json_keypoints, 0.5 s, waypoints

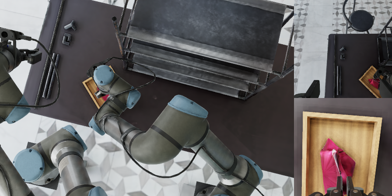R 377 175 76, -1 1 -100, 75 -66 -1, 9. L 371 410 617, 48 1 -88, 0 -100 -1, 88. Camera 91 -62 1993, 15 3 -99, 23 -97 0
{"right": {"points": [377.8, 173.6, 195.9, 366.3, 184.1, 76.1, 388.0, 165.2, 75.8]}, "left": {"points": [312.8, 409.5, 721.9, 370.8, 356.4, 616.5, 370.8, 464.0, 617.2]}}

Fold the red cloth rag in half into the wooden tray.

{"right": {"points": [382.9, 168.4, 188.4, 376.8, 174.0, 68.2, 392.0, 160.7, 68.5]}}
